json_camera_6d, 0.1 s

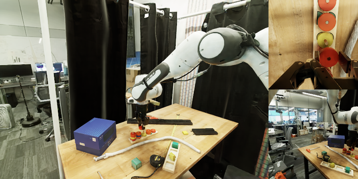R 50 245 868, 3 97 25, 51 20 -84, 35. Camera 532, -2 -97 -24
{"arm": {"position": [0.050, 0.245, 0.868], "rotation": [0.861, -0.150, 0.485, 0.507, 0.199, -0.839], "gripper": 0.035}}

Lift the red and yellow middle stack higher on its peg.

{"arm": {"position": [0.029, 0.253, 0.858], "rotation": [0.859, -0.145, 0.491, 0.511, 0.187, -0.839], "gripper": 0.022}}
